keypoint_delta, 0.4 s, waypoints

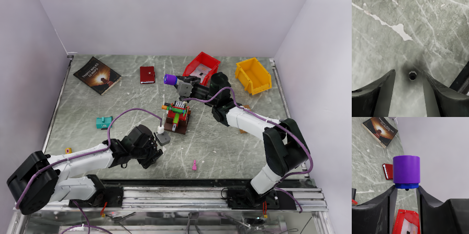R 28 713 596, -89 7 46, 23 -79 57, 32. L -69 916 362, 54 78 33, 52 0 -86, 43. Camera 953, 3 85 52, 100 -3 0

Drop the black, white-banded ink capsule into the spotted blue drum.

R500500500508475518492526482 L496511493497505492491506499
